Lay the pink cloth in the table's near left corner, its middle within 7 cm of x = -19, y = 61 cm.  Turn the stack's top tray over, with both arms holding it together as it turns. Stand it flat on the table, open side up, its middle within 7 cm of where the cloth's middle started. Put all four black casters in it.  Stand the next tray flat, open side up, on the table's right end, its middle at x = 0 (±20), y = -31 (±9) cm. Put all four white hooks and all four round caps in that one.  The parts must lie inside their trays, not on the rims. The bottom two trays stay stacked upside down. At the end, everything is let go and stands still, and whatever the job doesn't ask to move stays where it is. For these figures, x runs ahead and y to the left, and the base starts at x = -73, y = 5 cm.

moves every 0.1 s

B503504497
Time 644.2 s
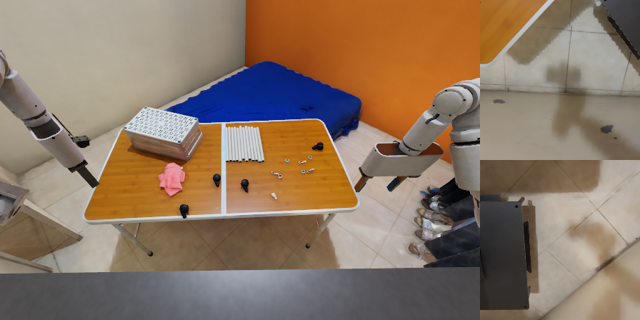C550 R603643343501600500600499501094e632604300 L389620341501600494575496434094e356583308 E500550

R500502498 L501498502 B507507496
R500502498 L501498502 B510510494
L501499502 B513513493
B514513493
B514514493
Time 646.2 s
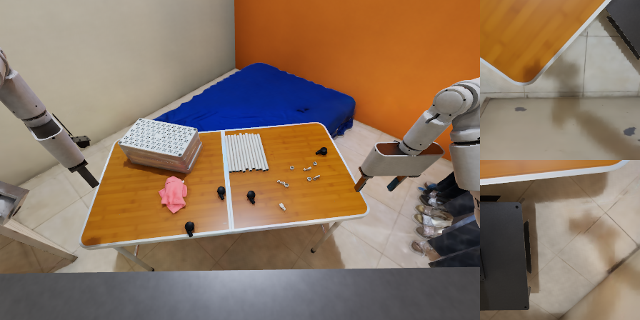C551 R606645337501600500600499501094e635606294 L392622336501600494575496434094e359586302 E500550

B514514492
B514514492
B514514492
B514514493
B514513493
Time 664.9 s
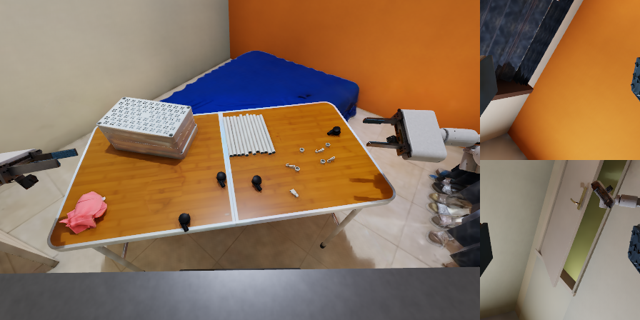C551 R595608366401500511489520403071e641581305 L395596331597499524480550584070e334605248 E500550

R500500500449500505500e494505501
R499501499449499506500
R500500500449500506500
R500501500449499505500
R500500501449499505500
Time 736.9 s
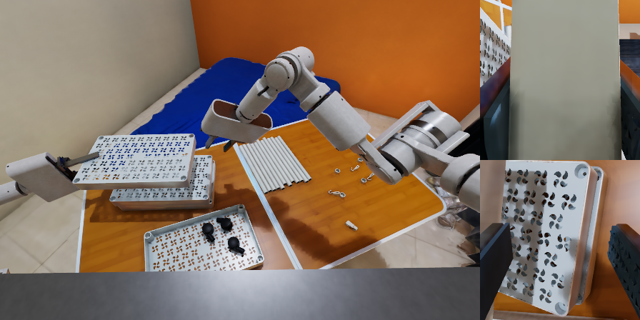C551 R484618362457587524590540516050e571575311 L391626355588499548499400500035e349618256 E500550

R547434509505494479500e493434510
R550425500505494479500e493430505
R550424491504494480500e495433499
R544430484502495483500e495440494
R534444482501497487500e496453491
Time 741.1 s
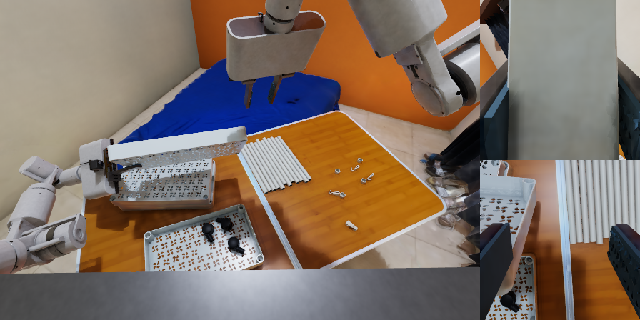C551 R511576356492596527596500528050e567537310 L433606339592461494518555418035e381621283 E500550

L513500495518498504490
L513501495518498504490
L513501495518498505490
L514496495518499505490
L514491495519499505490
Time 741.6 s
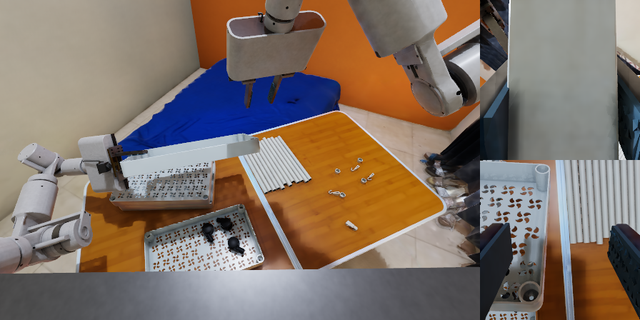C551 R511576356492596527596500528050e567537310 L440605336595473485513580442035e384620285 E500550

L513486495519498505490
L513484495518498505490
L509481497518499505490
L504479498519499505490
L501475499519500505490
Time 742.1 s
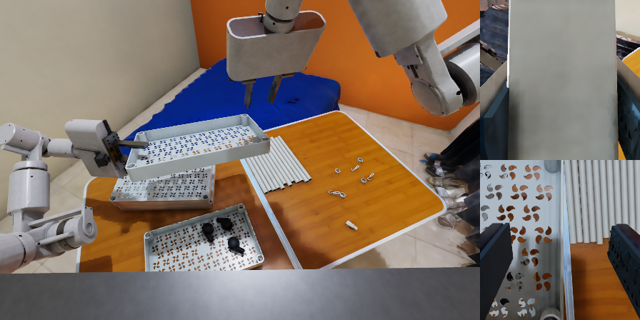C551 R511576356492596527596500528050e567537310 L445595334597489480506596473035e386619288 E500550

L500473500519500505490
L500471501519500505490
L500471500519500505490
L500472500511500503490
L500474501503500501490
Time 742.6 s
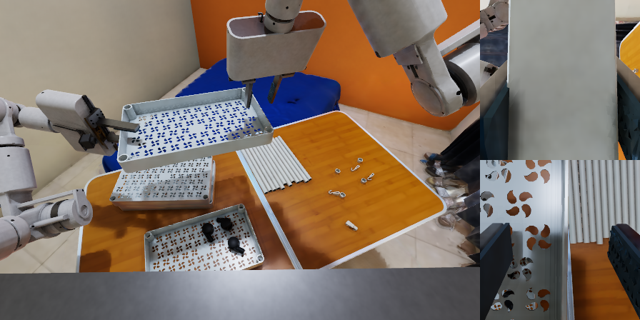C551 R511576356492596527596500528050e567537310 L445580334598501479498600498035e385611296 E500550

L500478501
L500481500
L500486500
L500489500
L500494500
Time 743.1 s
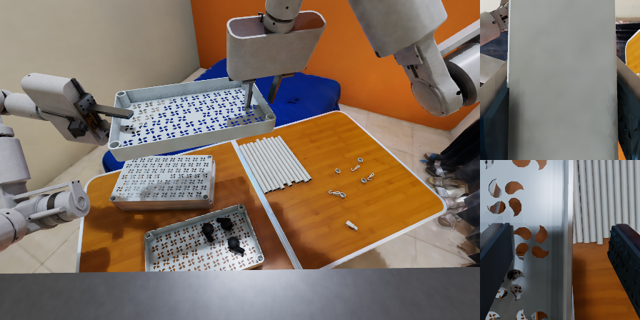C551 R511576356492596527596500528050e567537310 L445572334598501479498600499035e384607298 E500550

hold
hold
hold
R500500500500500500460
R500500500500500500460
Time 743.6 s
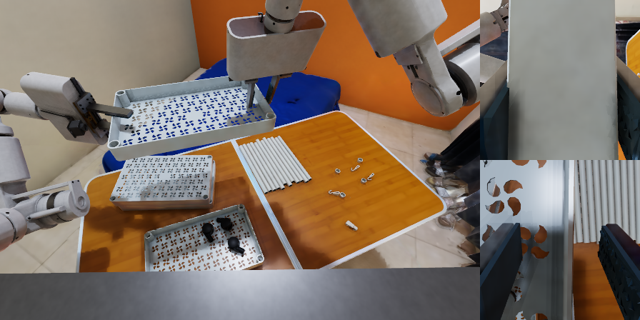C551 R511576356492596527596500528033e567537310 L445572334598501479498600499035e384607299 E500550

R500500500500500500461
R500500500500500500474
R500500500500500500487
hold
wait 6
L500501500500500500540
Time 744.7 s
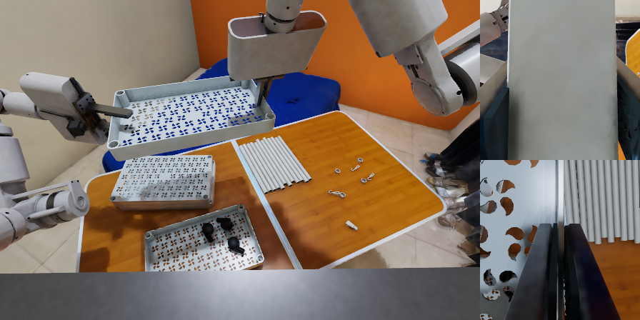C551 R512576357492596527596500528002e568537310 L444572334598502479498600499037e384607299 E500550

L500501500500500500540
L500500500500500500540
L500500500500500500532
L500501500500500500519
L500501500500500500506
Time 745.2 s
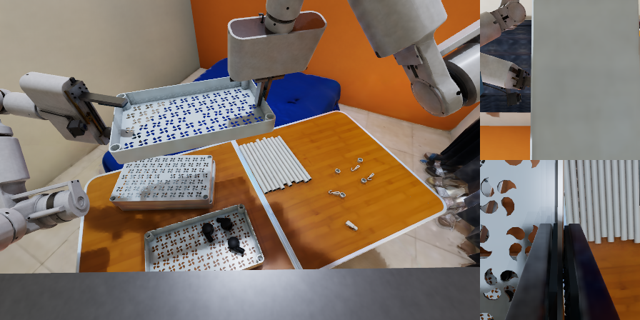C551 R512576356492596527596500528002e568537310 L445572335598502479498600499085e383607298 E500550

hold
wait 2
L494500498500500500509
L488500497500500500509
L486500496
L487500496
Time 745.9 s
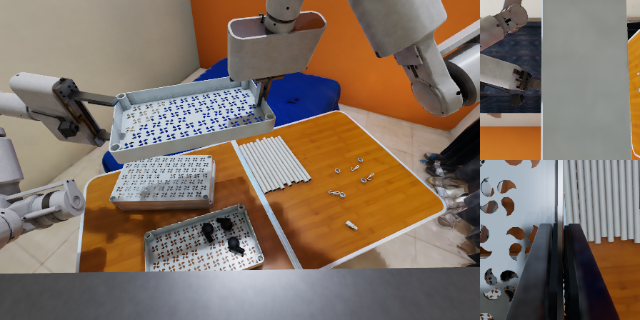C551 R512576356492596527596500528002e568537310 L440572333598501479499600500094e381607298 E500550

L487500496
L486500496
L491501498
L482482495
L470462491
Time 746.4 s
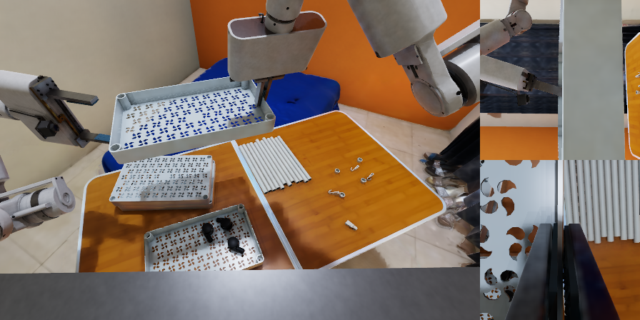C551 R512576356492596527596500528002e568537310 L432567330598501479499600499094e375604298 E500550

L465455490
L465455490
L480474495
L494493499
hold
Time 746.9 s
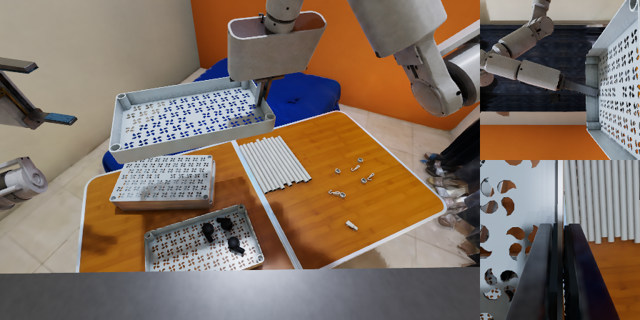C551 R512576356492596527596500528002e568537310 L421552327598501479499600500094e366594300 E500550

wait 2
B498498506
B495495511
B493493517
B491491519
B490491520
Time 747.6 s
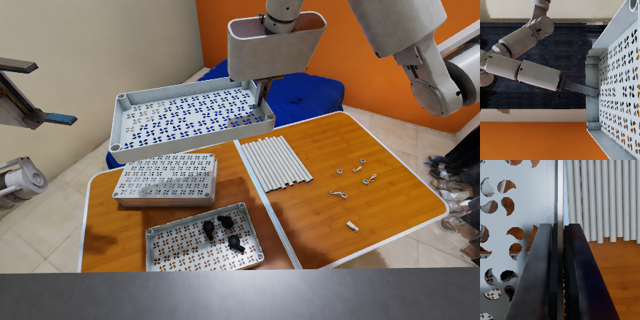C549 R512574360492596527596500528002e568535314 L421550331598501479499600500094e367592304 E500550

B490490521
B490490521
B490490521
B490490521
B490490521
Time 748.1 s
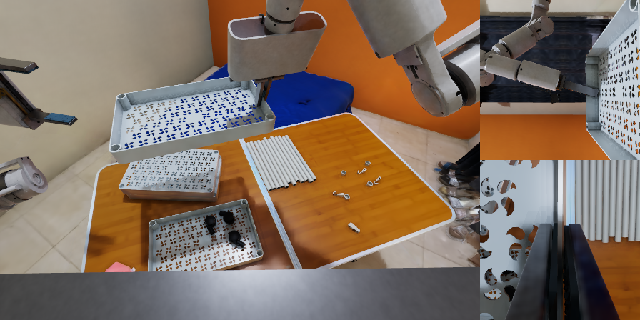C551 R513574354492596527596500529002e569535309 L422550324598501480499600500094e368592296 E500550

B490490521
B490490521
B490490521
B490490521
B490490521
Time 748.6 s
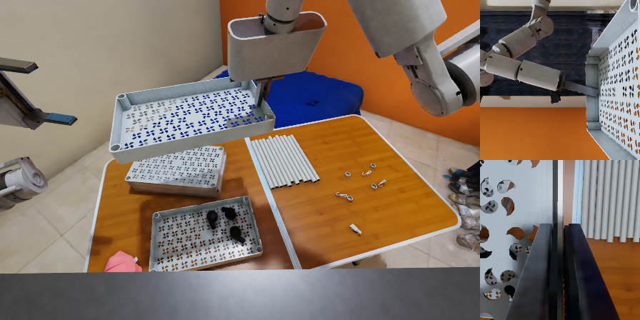C551 R511576354492596527595500531002e567537310 L420552323598501482499600500094e367594294 E500550

B490490521
B490490521
B490491521
B490491521
B490491520
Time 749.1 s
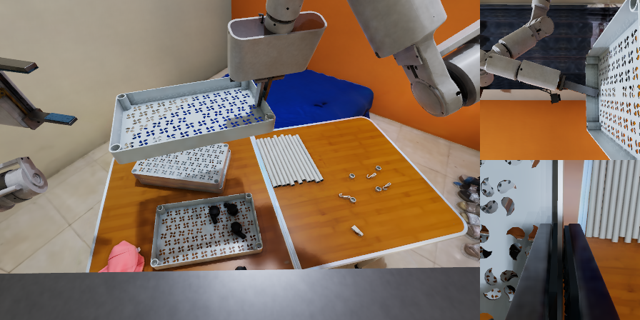C550 R516575358492596527595500530002e572537313 L425551327598501481499600500094e372593299 E500550

B490490521
B490490521
B490490521
B490490521
B490490521
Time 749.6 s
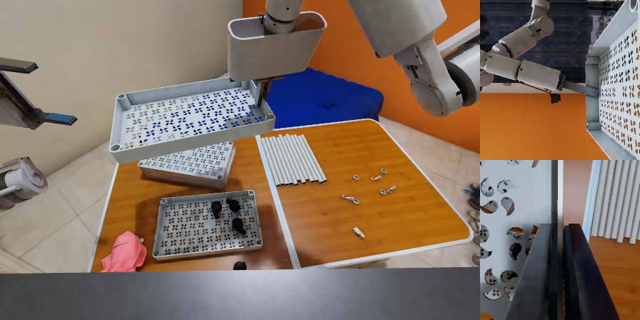C551 R512576356492596527596500529002e567537310 L420552326598501480499600500094e366594298 E500550

B490490521
B490490521
B490490521
B490491521
B490491521
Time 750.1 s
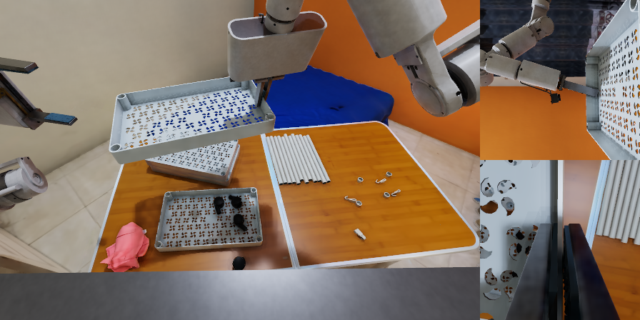C551 R510580355492596527595500530002e566541310 L419556324598501481499600500094e365598296 E500550

B490491520
B490490520
B490490521
B490490521
B490490521
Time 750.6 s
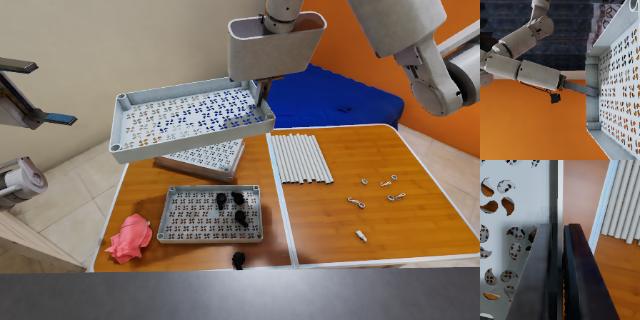C551 R511578355492596527596500529002e567540310 L420554326598501480499600500094e366596298 E500550

B490490521
B490490521
B490491521
B490491521
B490491521
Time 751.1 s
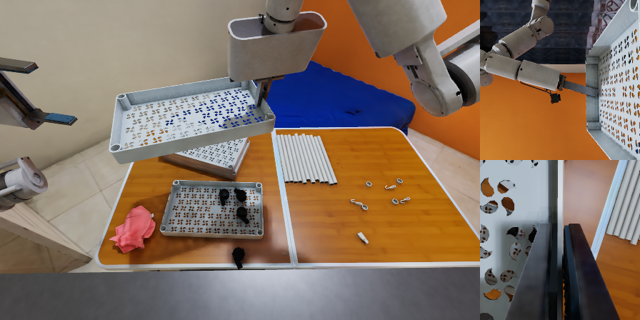C551 R510574355492596527596500529002e566535309 L418550324598501480499600500094e365592296 E500550

B490490521
B490490521
B490490521
B490491521
B490491521
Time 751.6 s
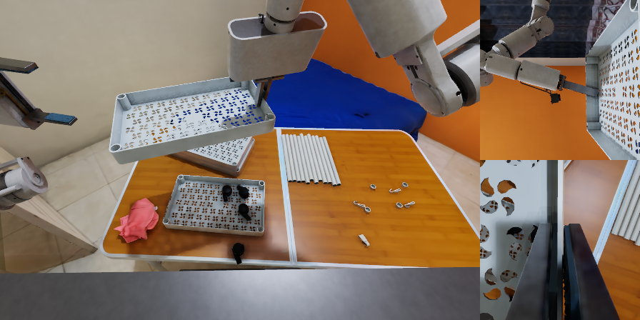C551 R508579355492596527596500529002e564540310 L417555325598501480499600500094e363597297 E500550

B490491521
B490491521
B489490521
B489490521
B489490521
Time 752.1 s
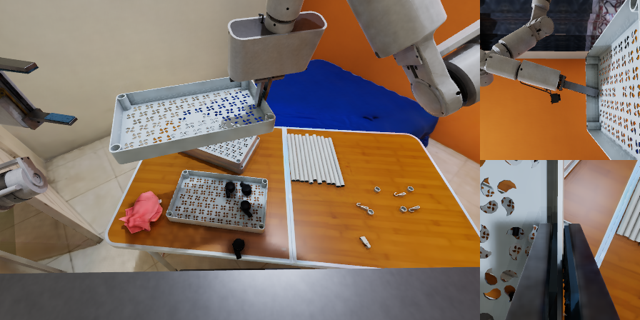C550 R512574356492596527596500529002e568535311 L421550327598501480499600500094e367592299 E500550

B490490521
B490491521
B490491521
B490491521
B490491521
